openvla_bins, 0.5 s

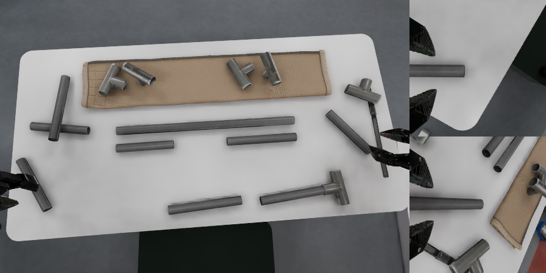R 496 13 797, -46 -30 84, 73 -66 17, 51. L -478 158 732, 5 33 94, -80 58 -16, 52. Camera 842, 3 -22 -97

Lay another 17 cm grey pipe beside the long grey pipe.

120 129 162 128 128 128 142 128 136 163 129 128 128 144
